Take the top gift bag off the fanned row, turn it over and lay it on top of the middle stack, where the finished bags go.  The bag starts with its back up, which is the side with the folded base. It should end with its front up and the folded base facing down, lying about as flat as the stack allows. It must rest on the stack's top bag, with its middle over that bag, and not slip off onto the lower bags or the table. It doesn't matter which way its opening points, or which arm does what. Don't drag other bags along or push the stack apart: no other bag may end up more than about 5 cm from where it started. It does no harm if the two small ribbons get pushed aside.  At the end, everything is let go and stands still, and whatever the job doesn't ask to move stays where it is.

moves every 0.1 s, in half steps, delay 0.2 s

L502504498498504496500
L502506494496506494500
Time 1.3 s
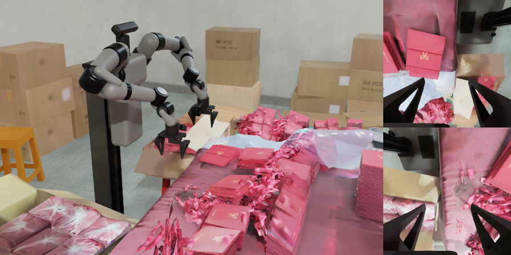C520 R479673646498600498593501463089e412584615 L513671733500600499406500535089e482584803

L504516488492514486493
L508522484490520480493
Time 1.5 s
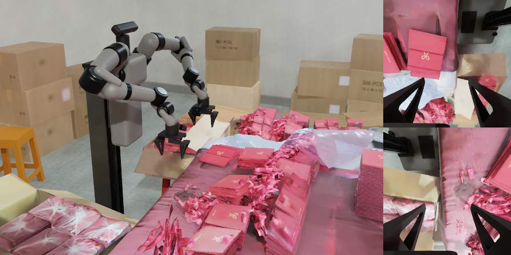C520 R479673646498600498593501463089e412584615 L514671732502600499407502537089e482584803

L506528482488524478490e492490498
L510528480486526476494e494488496
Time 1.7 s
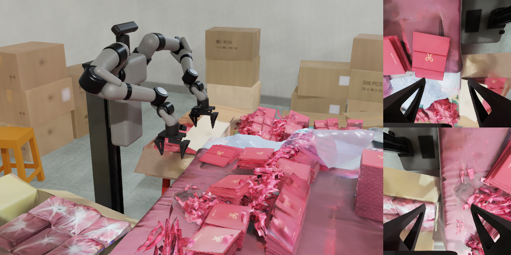C520 R479673646498600498593501463089e412584615 L515673731508600495410509542084e481585804

L522520480486524474491
L524512472484526472494
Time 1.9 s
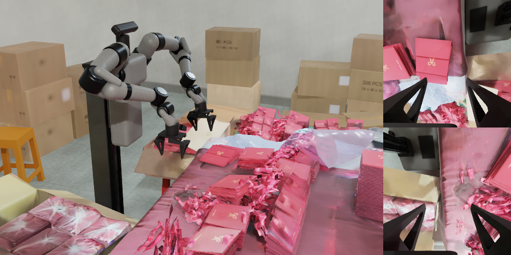C520 R479673646498600498593501463089e412584615 L514677730514599490414517549078e480584804

L510524478486524476490
L504532482488524478493
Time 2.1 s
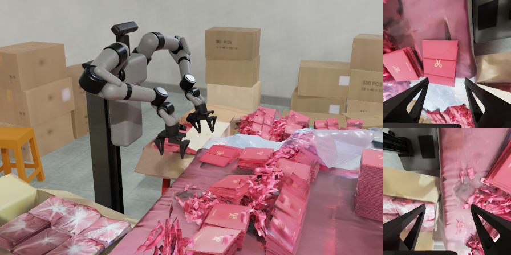C520 R479673646498600498593501463089e412584615 L518678726526595481424532557070e480585804

L508528480488524476491
L508526478486524476494e510514490
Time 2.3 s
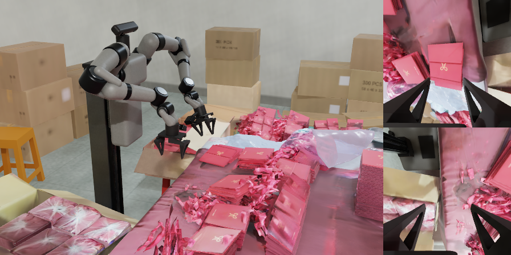C520 R479673646498600498593501463089e412584615 L519681725532591474432541561063e480586804

L506528476486524478490e514516488
L512522474486526476493
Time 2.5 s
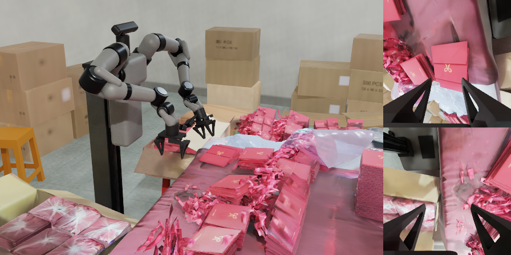C520 R479673646498600498593501463089e412584615 L520685724537587468441549564058e480588804

L516518468484526474491
L506528474486526478494
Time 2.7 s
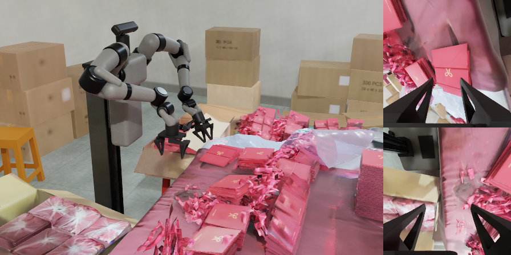C520 R479673646498600498593501463089e412584615 L522686722542581460452557567051e481590803

L504530474486526478491
L504530474486524478494
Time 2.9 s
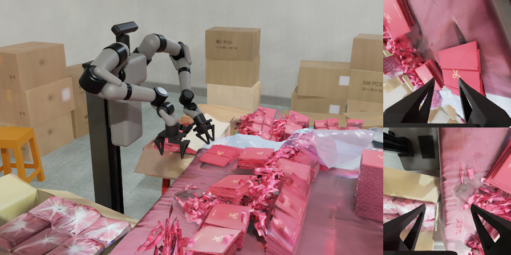C520 R479673646498600498593501463089e412584615 L523688720545577454461563567046e482592802

L498520482492514488500
L496518486496508496500
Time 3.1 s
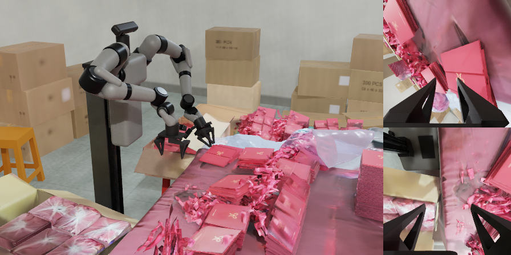C520 R479673646498600498593501463089e412584615 L524691718547571447473569567040e483596801

L502514488496506496500
L502518492496506496500
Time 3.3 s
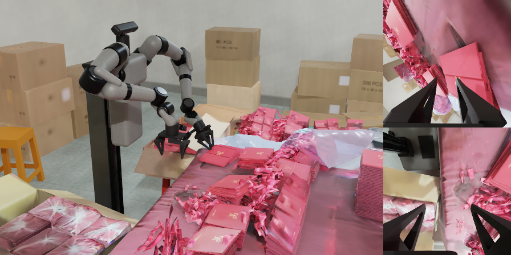C520 R479673646498600498593501463089e412584615 L524694717547568443478571567039e484599800

L500516492496506496500
L500512490496504498500
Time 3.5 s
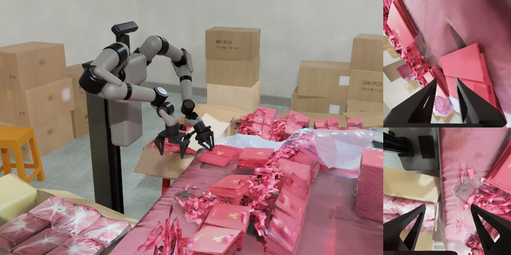C520 R479673646498600498593501463089e412584615 L524696717547567442481572567039e485600799

L500508490
L500506492
